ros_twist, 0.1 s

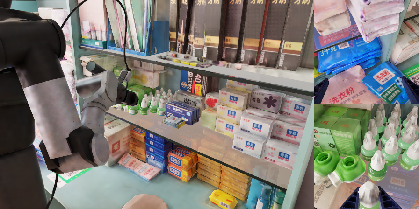R 433 -87 351, 82 27 -50, 31 -95 -1, 26. L 242 414 381, 75 -31 -59, -38 -92 0, 103. Camera -227 -765 749, 71 59 -39, 64 -77 1

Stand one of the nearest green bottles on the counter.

right_twist: {linear: {x: -0.051, y: -0.008, z: -0.002}, angular: {x: -0.01, y: 0.01, z: 0.11}}
right_gripper: {position: 0.015}
left_twist: {linear: {x: 0.000, y: 0.000, z: 0.000}, angular: {x: 0.00, y: 0.00, z: 0.00}}
left_gripper: {position: 0.103}
